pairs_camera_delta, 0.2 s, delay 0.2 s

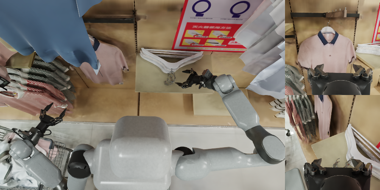R 231 -110 1199, -60 -17 78, 54 -81 24, 89. L -481 65 1105, 38 -74 56, 92 36 -15, 89. Camera 1312, -1 -34 -94

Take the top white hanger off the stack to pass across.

R: position x=-28 y=-27 z=+44 rotation rx=-3.4 ry=+13.9 rz=-11.1
